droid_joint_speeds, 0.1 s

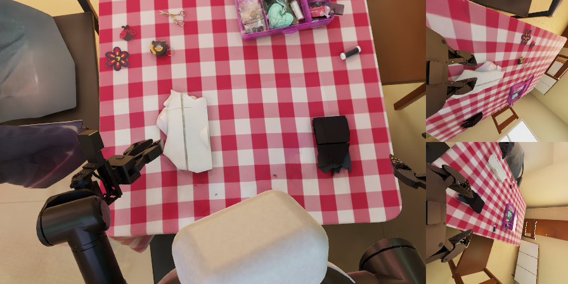R joints 31 -8 -60 -138 -1 42 79, 266 -447 201, 74 31 -59, 39 -92 0, 92. L joints 10 3 14 -131 12 81 -36, 389 150 67, 55 -58 -61, -26 -80 53, 32. Camera 143 28 1093, 21 -3 -98, -15 -99 0

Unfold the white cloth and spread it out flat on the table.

[0.00, 0.00, 0.00, 0.00, 0.00, 0.00, 0.00, 0.00, 0.06, -0.05, -0.09, 0.12, -0.05, -0.23, 0.05, 0.66]
